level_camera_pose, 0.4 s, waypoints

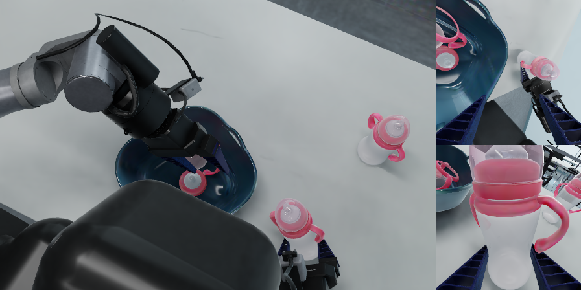R 169 957 122, 5 40 92, 94 -34 9, 60. L -16 827 226, 60 74 -30, 72 -66 -19, 81. Camera 1037, 0 95 31, 100 0 0
R542739281505540592594466509060 L496707307560574470572434481081

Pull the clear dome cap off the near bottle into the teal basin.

R540739282503544590589458517020 L501708303560574470572434480080
